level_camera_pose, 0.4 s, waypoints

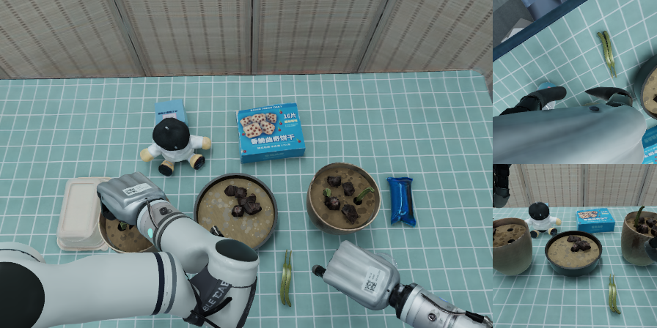R 172 711 60, 0 100 0, -88 0 47, 26, tips 1 104 120, -9 130 143, -13 84 77, -31 89 70, -47 89 61. L -198 639 160, -8 99 -12, -61 5 79, 10, tips -4 99 113, 15 114 149, 17 85 87, 30 82 75, 47 84 65. Camera 861, -1 92 39, 100 1 0
R543678265500600500412500547026t500500500i500500500m500500500r500500500l500500500 L451660290492599488439505579010t500500500i500500500m500500500r500500500l500500500

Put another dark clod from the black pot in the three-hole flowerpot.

R543678265501600500412500547032t500501499i500499500 L437662286490598481428506569000t500500501
